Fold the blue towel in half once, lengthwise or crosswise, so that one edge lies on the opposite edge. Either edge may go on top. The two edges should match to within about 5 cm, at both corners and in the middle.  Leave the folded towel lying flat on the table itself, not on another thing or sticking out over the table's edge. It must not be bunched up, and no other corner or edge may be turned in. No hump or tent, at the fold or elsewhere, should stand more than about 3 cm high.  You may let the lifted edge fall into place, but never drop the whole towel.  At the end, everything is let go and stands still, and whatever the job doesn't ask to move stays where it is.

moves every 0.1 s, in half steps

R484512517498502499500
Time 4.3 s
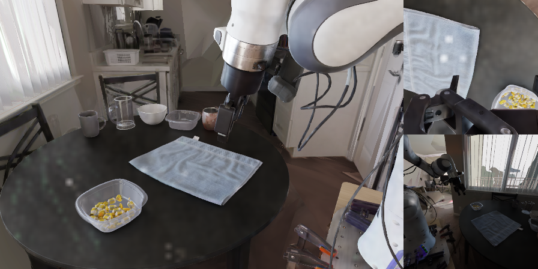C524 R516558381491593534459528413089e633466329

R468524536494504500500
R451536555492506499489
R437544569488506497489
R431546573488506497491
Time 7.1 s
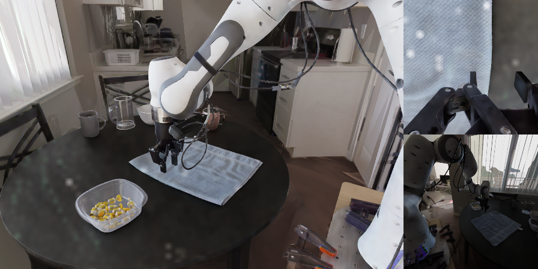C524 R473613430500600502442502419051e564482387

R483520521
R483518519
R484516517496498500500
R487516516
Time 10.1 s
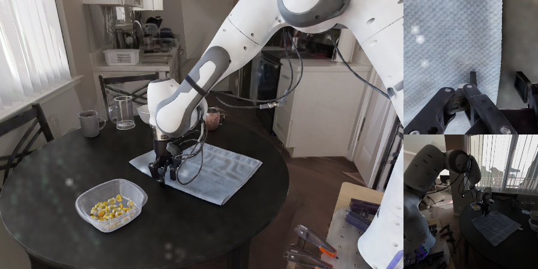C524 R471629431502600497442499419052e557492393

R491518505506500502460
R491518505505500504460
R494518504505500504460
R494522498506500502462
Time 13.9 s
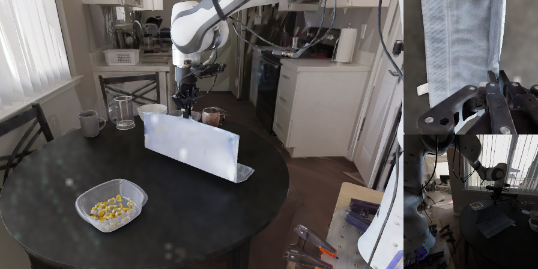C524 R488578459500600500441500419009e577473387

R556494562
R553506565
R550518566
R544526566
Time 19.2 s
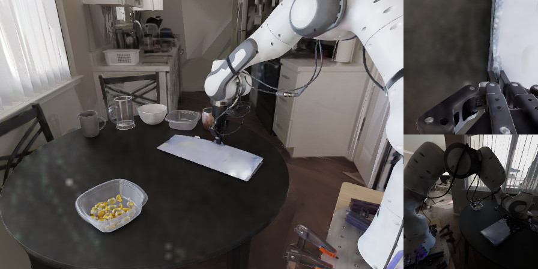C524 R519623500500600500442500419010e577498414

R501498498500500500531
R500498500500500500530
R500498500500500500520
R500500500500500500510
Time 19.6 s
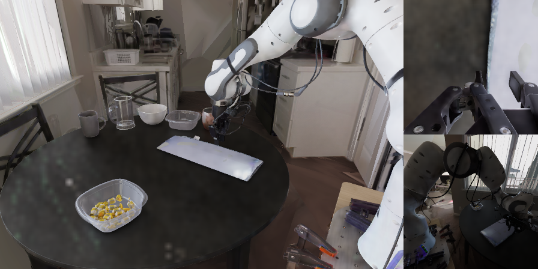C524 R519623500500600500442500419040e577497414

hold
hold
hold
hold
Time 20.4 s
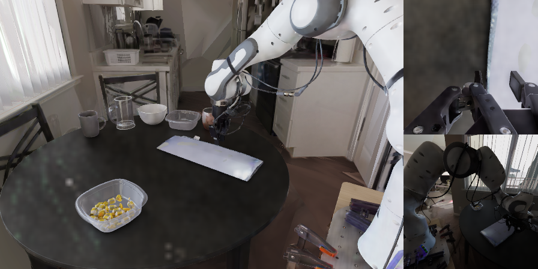C524 R519622500500600500442500419041e577497414

R501452503500500500510
R503408503500500500528
R506374502498500499519
R509350499496500498536
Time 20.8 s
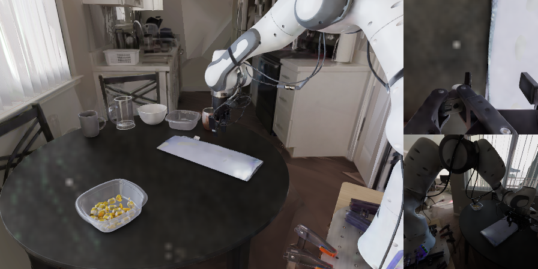C524 R519611502500600501441501419067e579492412

R510338498496500498527
R507384494496500498517
R501436492496500500507
R498482490
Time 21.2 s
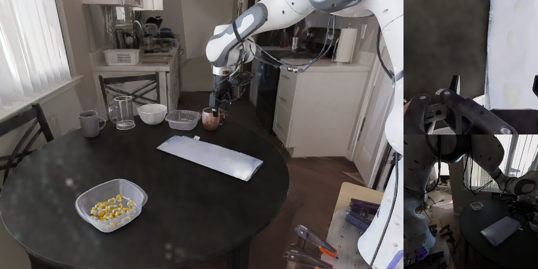C524 R520592502501600503441503419089e582485406

R496508490493498501500
R495514491493500501500
R494512493493500501500
R493508497
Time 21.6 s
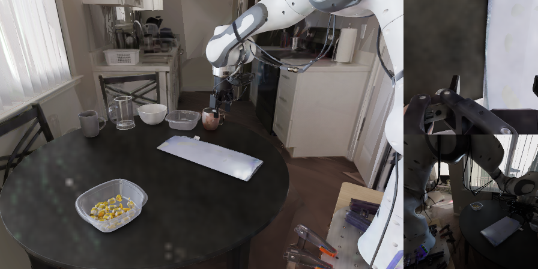C524 R521594501501600501441501419089e582485406

R491504501
R492500503
R493496506
R495496507
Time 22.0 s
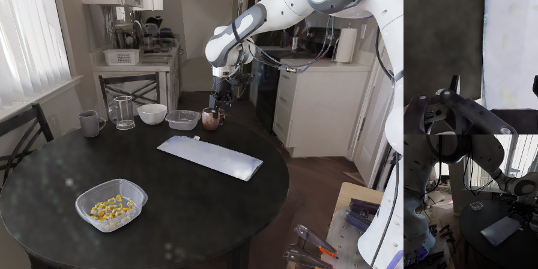C524 R520594501500600499441500419089e581485407

R498498506
hold
hold
hold
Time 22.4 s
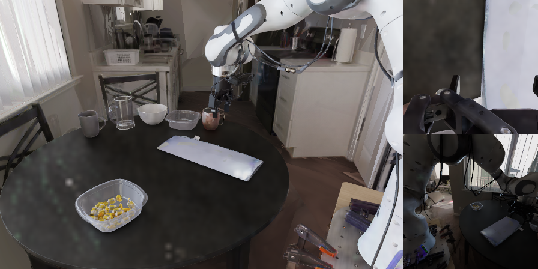C524 R520594501500600499441499419089e581486407

hold
hold
hold
hold
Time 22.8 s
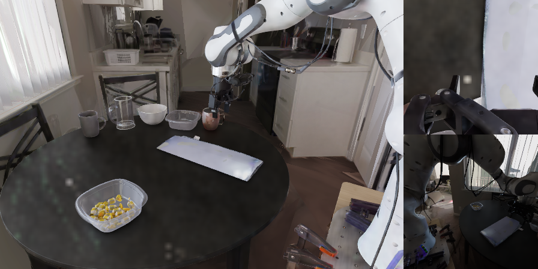C524 R520594501500600499441499419089e581486407

hold
hold
hold
hold
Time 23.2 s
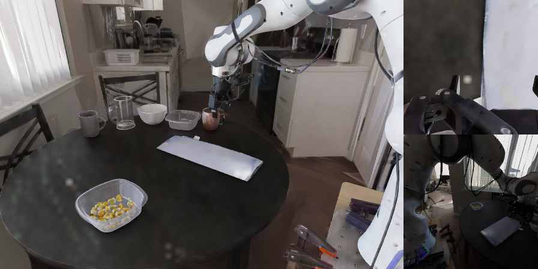C524 R520594501500600499441499419089e581486407

hold
hold
hold
hold
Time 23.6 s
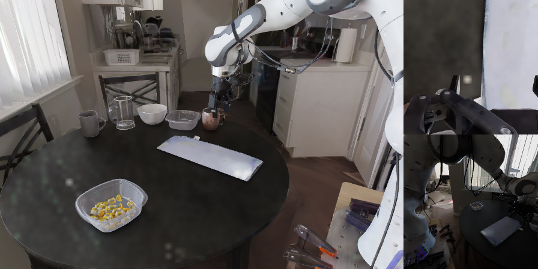C524 R520594501500600499441499419089e581486407

done
